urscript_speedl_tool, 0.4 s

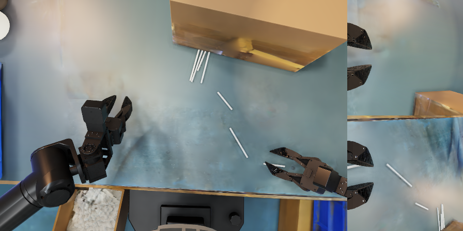R 255 832 -86, -64 72 28, 40 0 92, 31. L -204 792 95, 7 72 69, 100 0 -10, 29. Camera 871, -5 100 5, 100 5 0

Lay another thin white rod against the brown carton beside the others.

speedl(in_tool([-0.034, -0.024, -0.014, 0.27, 0.00, -0.27]), a=5) # right
rq_move(168) # right
speedl(in_tool([0.000, 0.000, 0.000, 0.00, 0.00, 0.00]), a=5) # left
rq_move(172) # left
